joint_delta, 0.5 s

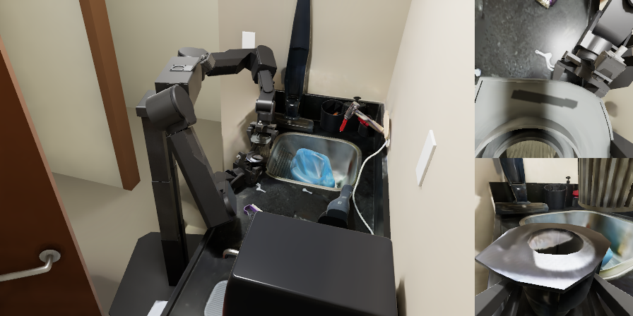R joints -27 21 102 -98 -39 -43 -21, 388 87 50, 65 76 -4, 76 -65 1, 65. L joints 80 -39 -103 117 68 -20 -56, 410 68 170, -6 -33 -94, -98 20 -1, 79. Torso joints 0. Base. Camera 399 -1186 959, -6 82 -56, 100 7 0

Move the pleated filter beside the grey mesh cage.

R498499507495499506509493 L502584536363538434507495 B500500500
